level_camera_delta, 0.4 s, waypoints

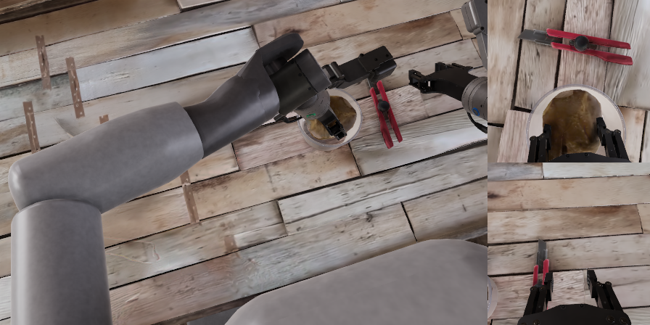R 328 707 393, -19 73 66, 96 0 27, 44. L 161 762 331, 38 90 20, 46 0 -89, 57. Camera 814, 0 95 30, 100 0 0

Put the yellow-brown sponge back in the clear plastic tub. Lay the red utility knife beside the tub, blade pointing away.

R503498501500500500501 L499505500499500500493
